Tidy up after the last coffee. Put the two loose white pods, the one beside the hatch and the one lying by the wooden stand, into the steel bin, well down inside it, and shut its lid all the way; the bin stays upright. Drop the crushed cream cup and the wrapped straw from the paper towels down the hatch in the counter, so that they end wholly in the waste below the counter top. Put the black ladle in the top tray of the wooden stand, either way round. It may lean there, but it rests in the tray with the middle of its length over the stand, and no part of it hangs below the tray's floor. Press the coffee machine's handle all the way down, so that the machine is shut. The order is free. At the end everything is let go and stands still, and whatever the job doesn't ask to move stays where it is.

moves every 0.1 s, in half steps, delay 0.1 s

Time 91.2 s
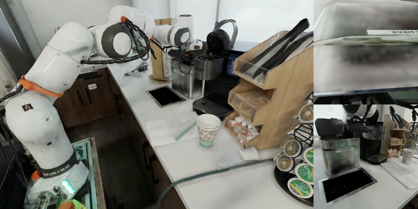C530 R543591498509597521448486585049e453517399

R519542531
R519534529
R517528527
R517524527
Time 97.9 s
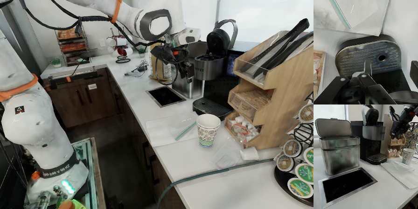C530 R529567416524595519463491592052e413473350

R528514417512508497500
R523510431510506496500
R525510429510506496500
R527512427510506496500
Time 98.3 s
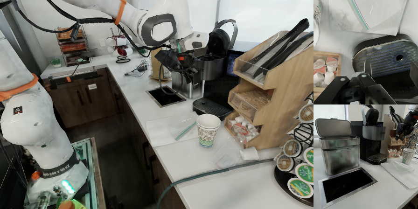C530 R533570405525595520467489594052e413473349

R532516417510508496500
R527514431510506496500
R529516429510506496500
R535520428510508496500
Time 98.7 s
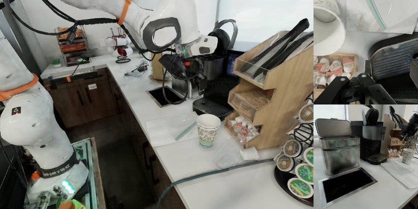C530 R537572395525594521470487594052e414473348

R542524418508508496500
R537522432506508496500
R539522430506508496500
R543520428506508494500
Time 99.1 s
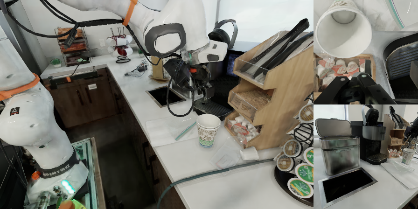C530 R541574384526594522473485595052e415473347

R550520416508508494500
R545516430506508494500
R549516426506508494500
R551516424506510494500
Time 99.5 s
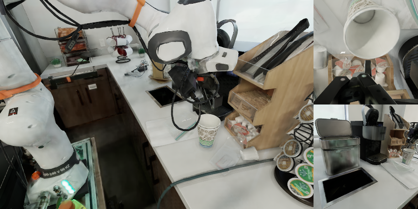C530 R545577374527593523477483596052e418474347

R556518414506510494500
R549516428504508496500
R551518424504508496500
R552520422504508496500
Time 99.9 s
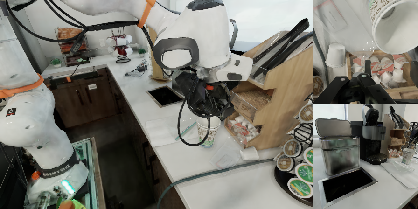C530 R550579364528593524481481596052e422475347

R554522412506510496500
R545520426504508498500
R549532432504508498500
R553542438504506498500
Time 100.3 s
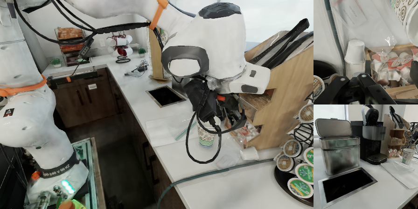C530 R555582353530592524485480597052e428476348

R559556437506508498500
R550546446504506498500
R548556464
R545558484
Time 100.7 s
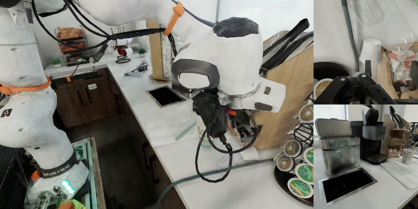C530 R560589347530592525488478597052e436480350

R542558496
R540556496
R538548492500502494500
R533530485500504494500
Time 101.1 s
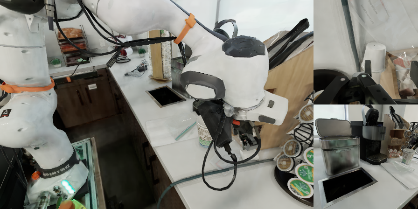C530 R564598348529592526488477596052e443483352

R531522483500504492500
R529518483500504492500
R527516485500504492500
R525518485500504492500
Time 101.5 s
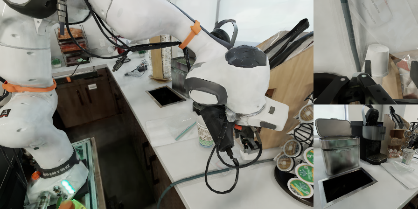C530 R566602349529592526488477596052e446486353

R525518485498504492500
R525520485498504492500
R523518485498502494500
R521514483500502494500
